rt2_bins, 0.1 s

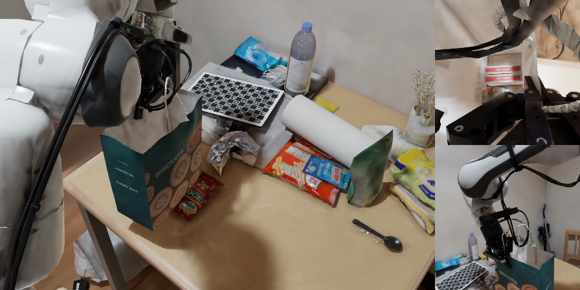R 449 280 307, -51 -15 -85, -12 99 -10, 4. Camera -8 -330 971, 54 44 -72, 64 -77 0

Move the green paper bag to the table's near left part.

0 128 139 125 128 127 129 255
